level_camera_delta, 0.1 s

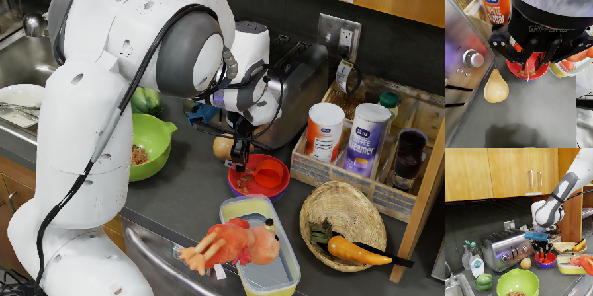R 45 897 932, -1 100 -3, -25 -3 -97, 30. Camera 978, 0 68 74, 100 0 0

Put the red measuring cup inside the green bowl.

R502524500503499499501
